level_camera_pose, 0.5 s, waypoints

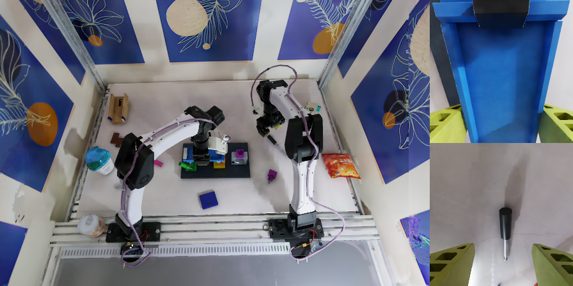R 230 878 574, 16 98 -9, 84 -9 54, 53. L -65 857 449, 0 100 -1, 0 -1 -100, 60. Camera 949, -2 86 51, 100 2 0
R557720393516598491584491554053 L484714362500600499500499400060

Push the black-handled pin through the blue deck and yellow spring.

R560723393522597491583487555052 L484714362500600499500499400019
